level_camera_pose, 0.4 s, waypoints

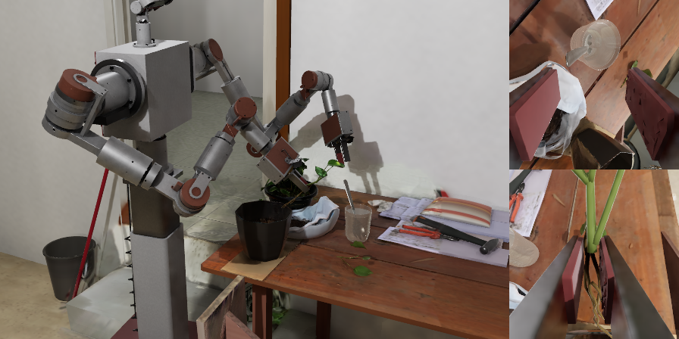R 155 670 1683, 71 68 -18, -37 14 -92, 10. L 315 687 1984, 19 84 -50, 28 -54 -79, 42. Camera 940, 0 34 94, 100 0 0
R539668671571568482463514408010 L579672746519584450528446421042

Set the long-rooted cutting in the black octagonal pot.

R534663674575563482468511406007 L579672746519584450529446421042
